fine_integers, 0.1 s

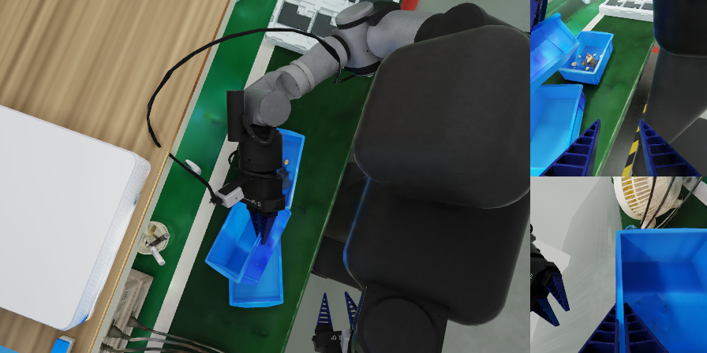R 207 155 214, -28 90 -34, 70 -5 -71, 7. L 16 214 201, 36 -79 -49, -92 -39 -5, 44. Camera 204 133 1077, 5 -13 -99, -94 -34 0
20690,15549,21432,-16876,-9389,-2751,732,1632,21434,20081,19273,-13215,11754,4390

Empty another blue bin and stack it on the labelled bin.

19785,16874,20732,-16485,-11084,-3579,0,1635,21461,20065,19276,-13211,11748,4392
